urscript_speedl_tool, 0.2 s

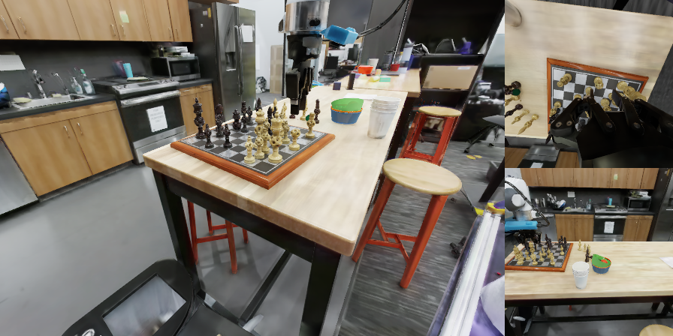R 116 139 560, 0 100 0, -49 0 -87, 48. Camera 273, -1 49 87, 100 2 0

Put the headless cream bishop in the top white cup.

speedl(in_tool([-0.006, 0.002, 0.091, 0.00, 0.00, 0.00]), a=5)
rq_move(118)
